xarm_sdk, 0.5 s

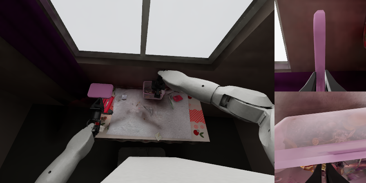R 602 -97 64, 4 4 -100, 16 99 5, 6. L 477 322 147, 100 -5 -1, -1 0 -100, 12. Base. Head 0 62. Camera 160 60 878, 47 0 -89, 1 -100 1
right.set_servo_cartesian([602.4, -96.7, 64.5, 177.2, 1.7, 170.5])
right.set_gripper_position(57)
left.set_servo_cartesian([477.2, 321.6, 146.6, -90.5, 0.1, -93.2])
left.set_gripper_position(109)
base.move(0.0, 0.0, 0.0)
head.move(0.0, 61.7)

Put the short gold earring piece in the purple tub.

right.set_servo_cartesian([601.9, -96.5, 63.8, 177.4, 1.7, 170.8])
right.set_gripper_position(260)
left.set_servo_cartesian([477.2, 321.5, 146.6, -90.5, 0.2, -93.2])
left.set_gripper_position(0)
